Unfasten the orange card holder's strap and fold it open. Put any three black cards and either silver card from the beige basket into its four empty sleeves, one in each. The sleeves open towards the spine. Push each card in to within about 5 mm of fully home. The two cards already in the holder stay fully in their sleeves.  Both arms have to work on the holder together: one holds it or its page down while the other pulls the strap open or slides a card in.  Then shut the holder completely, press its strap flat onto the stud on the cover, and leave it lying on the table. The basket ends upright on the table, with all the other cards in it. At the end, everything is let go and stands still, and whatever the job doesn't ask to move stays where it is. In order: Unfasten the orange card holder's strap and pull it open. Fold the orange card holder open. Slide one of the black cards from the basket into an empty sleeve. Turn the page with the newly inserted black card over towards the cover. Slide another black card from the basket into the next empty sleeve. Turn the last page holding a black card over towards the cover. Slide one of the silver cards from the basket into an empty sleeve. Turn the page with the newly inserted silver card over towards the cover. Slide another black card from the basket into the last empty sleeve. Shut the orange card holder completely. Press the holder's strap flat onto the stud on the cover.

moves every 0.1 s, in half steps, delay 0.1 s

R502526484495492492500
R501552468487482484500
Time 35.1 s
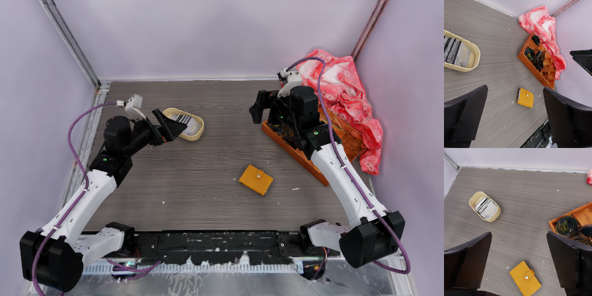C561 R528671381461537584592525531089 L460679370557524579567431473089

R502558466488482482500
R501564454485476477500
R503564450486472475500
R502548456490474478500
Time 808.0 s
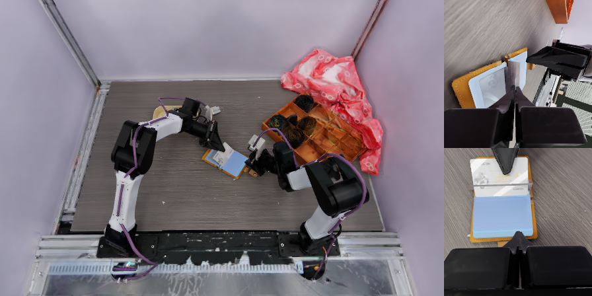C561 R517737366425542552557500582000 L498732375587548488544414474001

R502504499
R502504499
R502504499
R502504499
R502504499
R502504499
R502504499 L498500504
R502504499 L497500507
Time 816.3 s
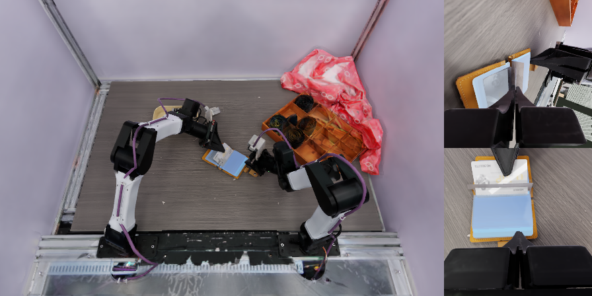C561 R517737366425542552557500582000 L498733376586550491546415475000

R502504499 L503494498
R502504499 L503494498
R502504499 L503494498
R502504499 L503494498
R502504499 L503494498
R502504499 L503494498
R502504499 L503494498
R502504499 L502496496
R502504499 L502496496
R502504499 L502496496
R502504499 L502496496
R502504499 L502496496
R502504499 L501496497
R502504499 L501496497
R502504499 L497498499
R502504499 L496498500
R502504499 L492500503
R502504499 L489500505
R502504499 L485500507
R502504499 L482500509
R502504499 L480498510
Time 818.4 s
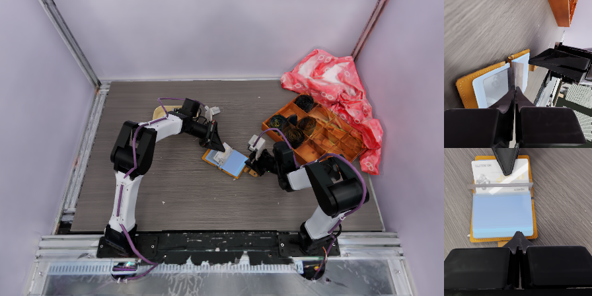C561 R517737366425542552557500582000 L498732376587549491546415475000

R502504499 L479498511
R502504499 L480496510
R502504499 L482494512
R502504499 L483492511
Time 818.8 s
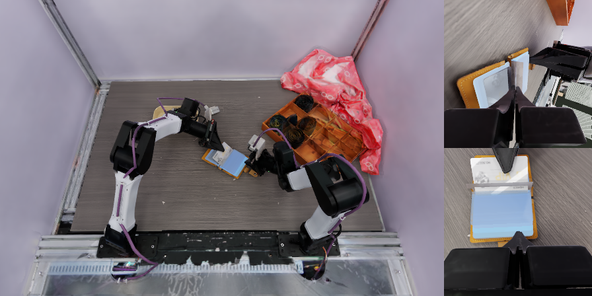C561 R517737366425542551557500582000 L497732376587548490545414475000

R503504501 L484490513
R503504501 L488490510
R503506501 L489490509
R502506499 L493490507
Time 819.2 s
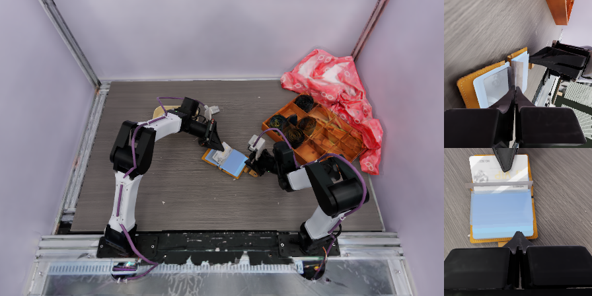C561 R517737366425542551556500583000 L497731376587548489545414475000

R503506501 L496490505
R503506501 L499492503
R503506501 L501494502
R503506501 L504496500
R503506501 L506498498
R503506501 L504498500
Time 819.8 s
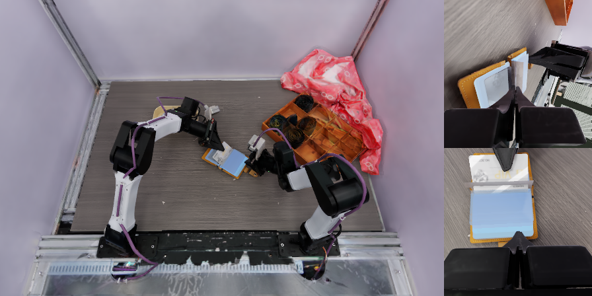C561 R517737366425542551556500583000 L498730375587548490545414476000

R503506501
R503506501
R503506501
R504506500
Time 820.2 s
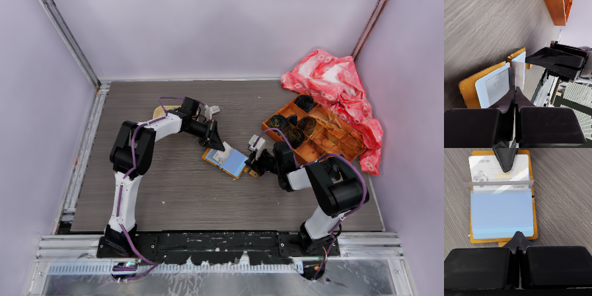C561 R517737366425541551556500583000 L498730375587548490545414476000

R504506500
R504506500
R503506501
R503506501 L498506501
R503506501 L498506501
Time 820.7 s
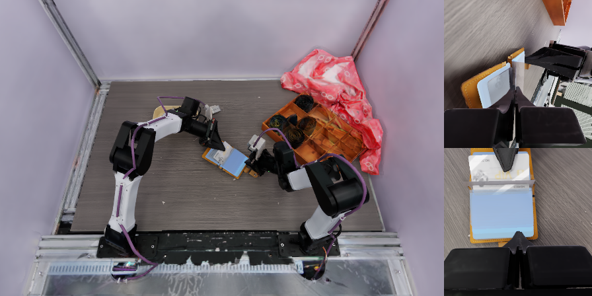C561 R517737366425541551556500583000 L498730375587548490544414475000

R504506500 L498506501
R503506501 L498506501
R503506501 L498504501
R503506501 L498508501
R503506501 L497510502
R503506501 L497514502
R503506501 L497516502
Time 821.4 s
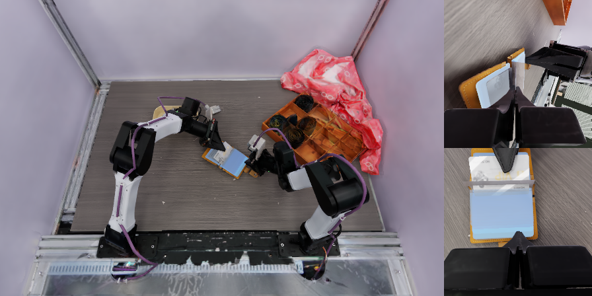C561 R517737366425541551556500583000 L498730375587548490544414475000

R504506500 L495518503
R503506501 L495520503
R503506501 L493520504
R503506501 L492522505
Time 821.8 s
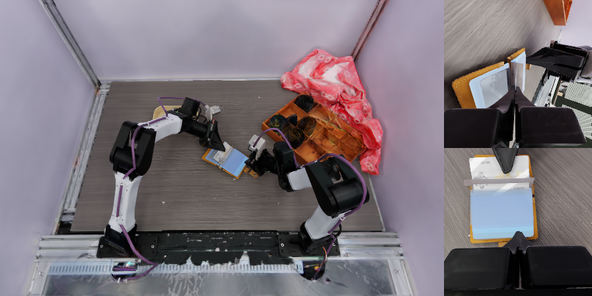C561 R517737366425541551556500583000 L498730375587548490544414475000

R503506501 L487522509
R503506501 L485522510
R503506501 L482522512
R503506501 L478522514
